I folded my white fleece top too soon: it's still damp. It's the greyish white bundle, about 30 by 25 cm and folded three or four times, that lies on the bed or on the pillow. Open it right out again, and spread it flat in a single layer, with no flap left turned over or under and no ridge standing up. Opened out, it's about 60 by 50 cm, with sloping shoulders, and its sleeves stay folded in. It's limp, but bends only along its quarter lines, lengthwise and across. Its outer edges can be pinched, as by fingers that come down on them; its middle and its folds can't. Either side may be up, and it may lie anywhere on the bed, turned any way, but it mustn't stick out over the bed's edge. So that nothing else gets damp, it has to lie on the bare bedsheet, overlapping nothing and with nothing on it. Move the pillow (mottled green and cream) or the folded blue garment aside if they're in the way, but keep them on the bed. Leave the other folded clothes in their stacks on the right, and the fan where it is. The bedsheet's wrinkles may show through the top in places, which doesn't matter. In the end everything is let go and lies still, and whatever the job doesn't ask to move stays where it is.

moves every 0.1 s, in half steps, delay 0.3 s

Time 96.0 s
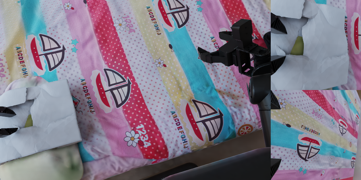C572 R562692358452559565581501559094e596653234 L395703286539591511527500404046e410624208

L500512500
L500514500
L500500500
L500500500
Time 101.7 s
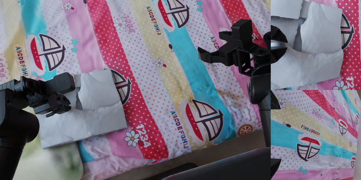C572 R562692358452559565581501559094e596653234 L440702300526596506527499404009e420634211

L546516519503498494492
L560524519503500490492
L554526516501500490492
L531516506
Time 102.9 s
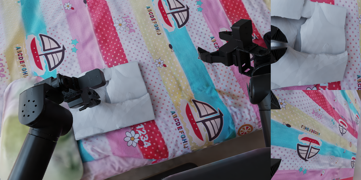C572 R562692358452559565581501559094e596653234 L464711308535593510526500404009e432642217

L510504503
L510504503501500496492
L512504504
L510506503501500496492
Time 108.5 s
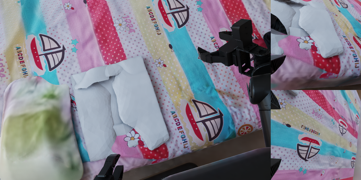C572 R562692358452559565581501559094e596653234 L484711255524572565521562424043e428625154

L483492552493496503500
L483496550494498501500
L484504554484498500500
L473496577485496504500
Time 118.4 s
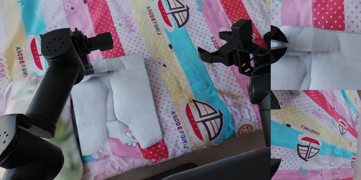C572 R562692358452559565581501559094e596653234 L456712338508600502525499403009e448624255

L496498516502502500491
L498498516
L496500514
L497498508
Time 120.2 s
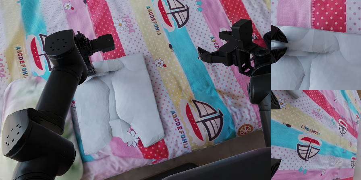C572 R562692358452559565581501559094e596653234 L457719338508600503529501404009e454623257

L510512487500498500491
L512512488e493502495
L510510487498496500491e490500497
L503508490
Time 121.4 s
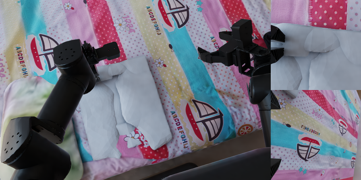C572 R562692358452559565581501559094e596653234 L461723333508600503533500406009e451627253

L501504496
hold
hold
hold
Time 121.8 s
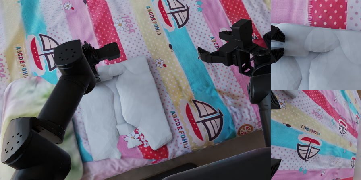C572 R562692358452559565581501559094e596653234 L461723333508600503533500405009e451628253

hold
hold
hold
hold
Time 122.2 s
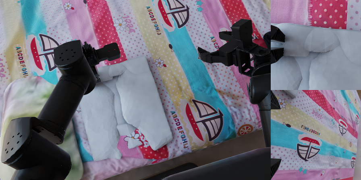C572 R562692358452559565581501559094e596653234 L461724333508600503533500405009e451628253

hold
R476506484496504497460 L500498500500498500537
R450510469493506495460 L500496500500498500537
R435510460490504497460e492502489 L500494502500500500530
R439510463490506497466e499500492 L497486504502500500513
R441512461491506495482 L497480504
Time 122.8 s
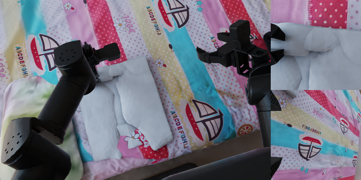C572 R560692356455561565582500557082e594654234 L461724332509600503533500406024e451628253

R437512461490504497491 L497480504
R437510461490504497500 L488470500
R436508465492506497500e480502501 L476458499500500498500
R436506467492506499500e485502504 L474454500e451484489
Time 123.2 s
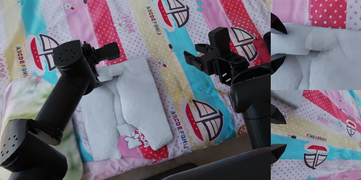C572 R548695348461567563585501552042e591654232 L461722332509600503533500406045e448628252

R444508466490504497500 L458460496505498497500
R440506467492506497500 L439468491505500497500
R438506467492506497500 L430474484503500494500
R459502478 L459482492
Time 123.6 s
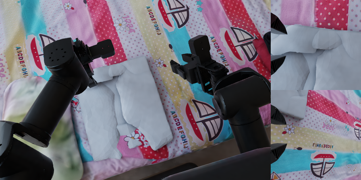C572 R537698341466573560588502548040e585655231 L457715330511599502533499406045e441627249

R462502481496502497500 L459482492503500496500
R452510471493506495500e495500520 L449476487503502494500
R440512465490504497500 L426472483505498495500
R468506483494502497500 L457482492
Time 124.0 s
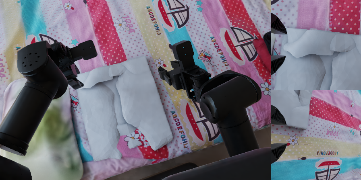C572 R527700335470576557590502544040e580655232 L446711327514599504532499405045e431625243

R464506481494504497500 L459484492503500496500
R454510471493506495500 L449478489503502494500
R442512466490504497500 L426474483503498496500
R462506481494504499500 L453480491
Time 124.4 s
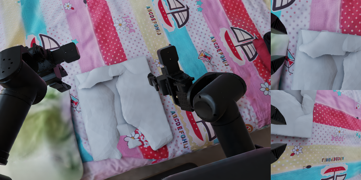C572 R518702329474580554591502540040e578655235 L436707324518598505532499405045e423623238

R460508480494504497500 L482488501
R448512468493506495500e492498529 L499494506
R442512466491504495500 L499494506
R444514466491504495500 L499494506
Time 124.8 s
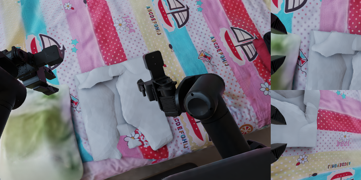C572 R509703324479583551593502536040e576655239 L426704321520598506531499405045e419621234

R438512465490506497500 L499494506
R441512463490506497500 L499494506
R455524473494504497500 L499496506
R468532481496502497500 L499498504
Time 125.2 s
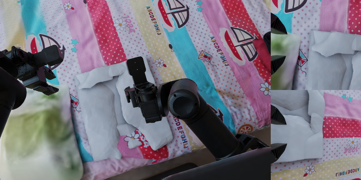C572 R498706317484587546595501531040e573654244 L426704321520598506531499405045e419621234

R480532487e497496524
R485520492e502496527
R498520500
R500520502
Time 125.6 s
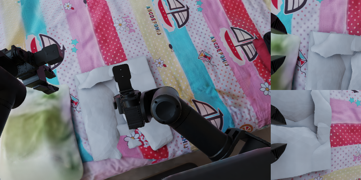C572 R490711311487590542596501528040e570654248 L426703322520598506531499405045e419621235

R502518502
R502514502e514494532
R502514502e517492539
R505512505
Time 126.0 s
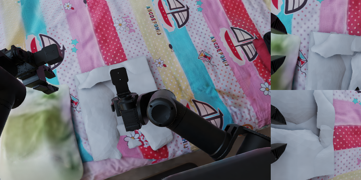C572 R488715311487590542596501528040e571653252 L426703322520598506532500405045e419621235

R500512500
R500512502
R502508502e507492525
Re509492525
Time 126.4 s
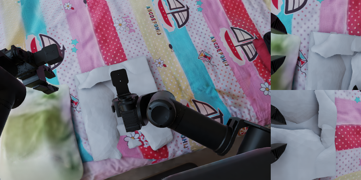C572 R489718311487590542596501528040e573652256 L426703322520598506532500405045e419621235

R503500505
hold
hold
hold
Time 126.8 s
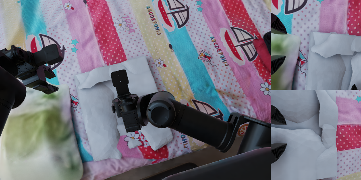C572 R489719311487590542596501528040e575651258 L426703322520598506532500405045e419621235

R502506502
R500512502
R500512502
R500512500e501494520
R498512500e503492523
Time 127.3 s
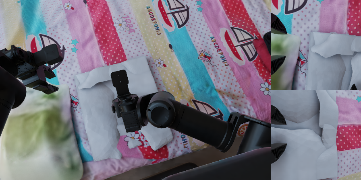C572 R489720311487590542596501528040e575651259 L426703322520598506532500405045e419621235

R502512502
R500512500
R500514500
R500510500e498494516
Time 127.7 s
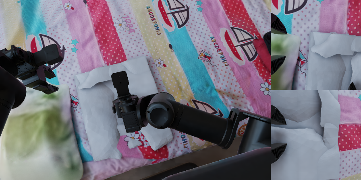C572 R489722311487590542596501528040e575650261 L426703322520598506532500405045e419621235

R500500500
R500500500
hold
hold
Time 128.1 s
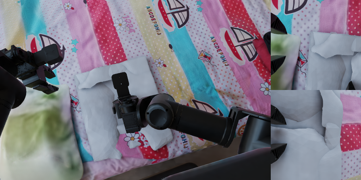C572 R489724311487590542596501528040e575650262 L426703322520598506532500405045e419621235

R500502500500502500460
R500502500500502500460
R496500497500500502469
R508506501500500500483
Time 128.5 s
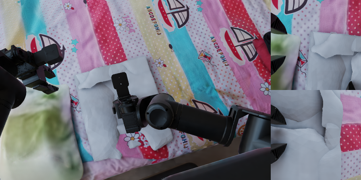C572 R489724311487590543596500528036e576650263 L426703322520598506532500405045e419621235

R514508504501500496491
R514508502501502496491
R512508502501502496491
R512508502
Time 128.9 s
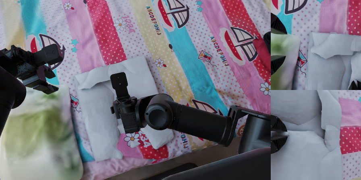C572 R487723310485589542596503528010e575650263 L426703322520598506532500405045e419621235

R512508502
R512506502
R512506502
R512508502
R512506502
R512506502
R512508502
R512506502
R512506502
R512506502
R512506502
R512508502
R512506502
R520472505
R525440508
R519420509
R515416506
R507450505
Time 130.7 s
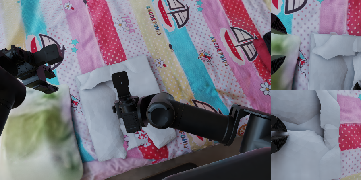C572 R490720311488590542596500528010e577650263 L426703322520598506532500405045e419621235

R500482502
hold
hold
hold
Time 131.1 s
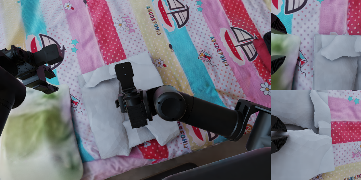C572 R493708312488590543596500527010e581649265 L426703322520598506532500405045e419621235

hold
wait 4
R527504508
R556510516500498500491
R548510515
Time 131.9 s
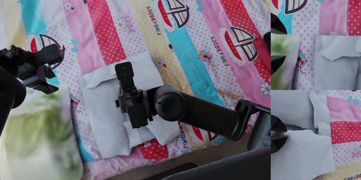C572 R493707312487590543596500527010e582649265 L426703322520598506532500405045e419621235

R545508512
R553510512
R549512513
R541514510500498500491
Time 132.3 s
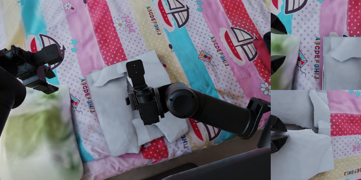C572 R501709314487590543596500528010e589648265 L426703322520598506532500405045e419621235

R547520511
R562528517
R552528515
R537518511
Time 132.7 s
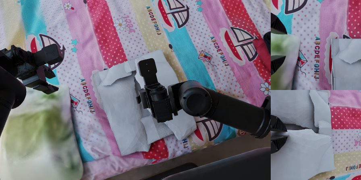C572 R511712316486590542596501529010e597646265 L426703322520598506532500405045e419621235

R531518508
R527520508
R527520508
R521514507
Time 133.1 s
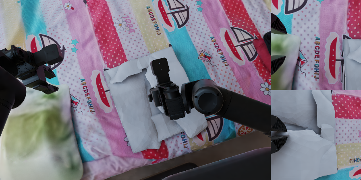C572 R519716319486590542595501530010e604644265 L426703322520598506532500405045e419621235

R519514507
R516514504
R518514505
R518514505
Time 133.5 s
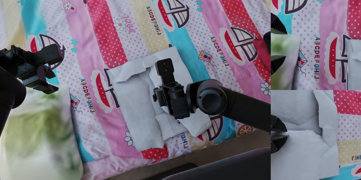C572 R523719320486590542595501530010e607643264 L426703322520598506532500405045e419621235

R520516505
R516514504
R512510502
R508506501
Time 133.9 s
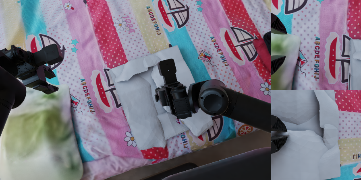C572 R525721320485589542595502530010e608643264 L426703322520598506532500405045e419621235

R508506501
R506506501
R506504501
R504502501
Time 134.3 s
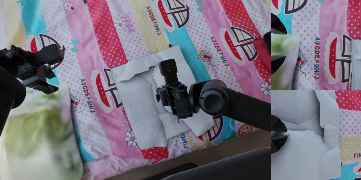C572 R526722320485589542596501530010e608643264 L426703322520598506532500405045e419621235

R504502501
hold
hold
hold
